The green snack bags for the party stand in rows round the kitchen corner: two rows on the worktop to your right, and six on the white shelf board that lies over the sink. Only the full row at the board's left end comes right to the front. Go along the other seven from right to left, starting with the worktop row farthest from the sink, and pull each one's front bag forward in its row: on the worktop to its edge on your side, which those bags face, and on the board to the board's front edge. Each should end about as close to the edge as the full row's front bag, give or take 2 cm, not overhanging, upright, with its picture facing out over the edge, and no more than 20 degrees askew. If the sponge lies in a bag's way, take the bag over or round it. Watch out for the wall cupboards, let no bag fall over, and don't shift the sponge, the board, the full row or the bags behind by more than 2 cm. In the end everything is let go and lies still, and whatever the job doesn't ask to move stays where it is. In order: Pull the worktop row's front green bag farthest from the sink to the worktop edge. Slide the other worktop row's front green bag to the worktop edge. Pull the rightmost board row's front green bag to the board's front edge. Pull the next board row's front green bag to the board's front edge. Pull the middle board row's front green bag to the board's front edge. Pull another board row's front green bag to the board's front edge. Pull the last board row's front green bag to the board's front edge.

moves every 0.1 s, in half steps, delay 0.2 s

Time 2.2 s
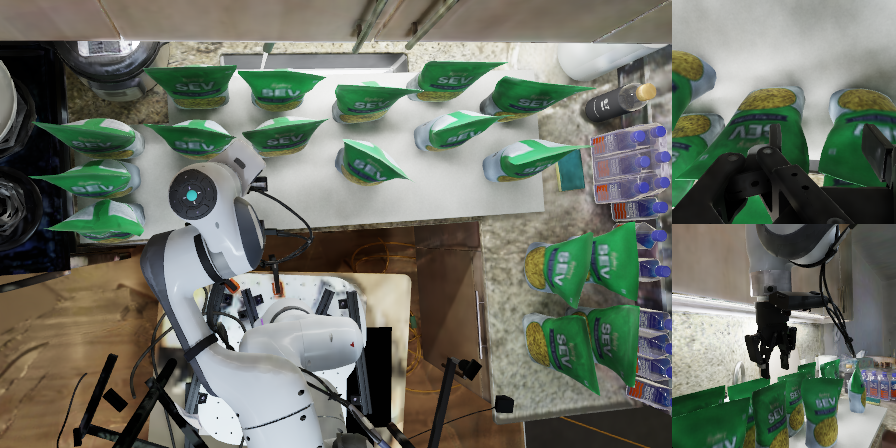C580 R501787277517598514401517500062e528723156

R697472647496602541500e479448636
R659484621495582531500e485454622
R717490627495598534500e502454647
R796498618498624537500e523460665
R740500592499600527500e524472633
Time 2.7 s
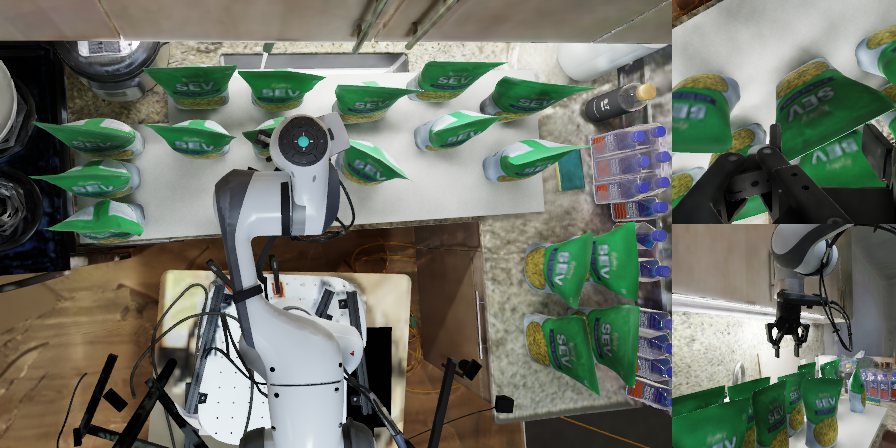C580 R532781294501600509412496547062e527718168

R830510559500620528500e549478648
R725514541497588517500e541488610
R825522493499616518500e568494622
R735520491497586511500e556498591
R840530421499618513500e586508601
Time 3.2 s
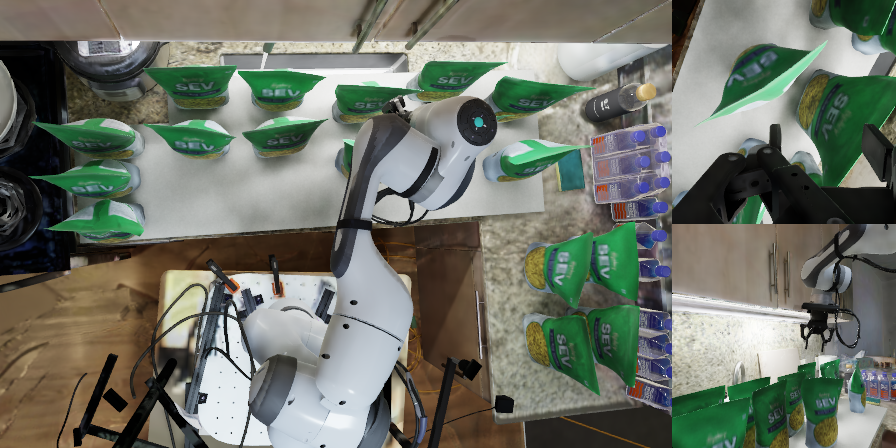C580 R582781301490599513457484589062e532714187

R747528439497588509500e569508578
R829538351497616509500e600520584
R735532391494586506500e579518565
R796542297492612503500e608530564
R709534354493582502500e583524550
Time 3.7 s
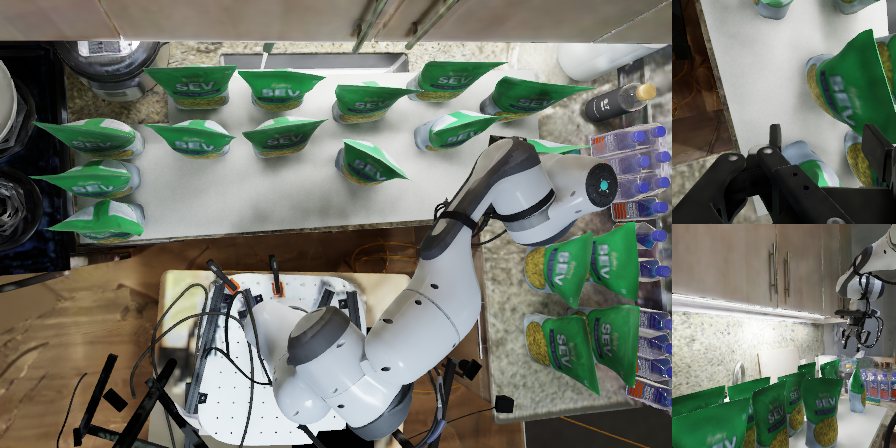C580 R636784282492598519519483597062e544715199

R746540262490604499500e607536542
R673532331492576500500e582530533
R692534249487594499500e602540524
R634528326489568497500e579534519
R640528265484580496500e591542510
